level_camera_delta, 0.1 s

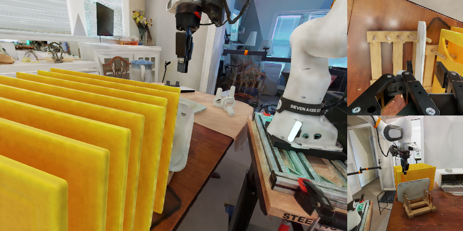R 34 78 526, -2 98 -21, -27 -20 -94, 38. Camera 420, 3 41 91, 100 -7 0

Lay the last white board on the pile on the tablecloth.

R497498493496502504501
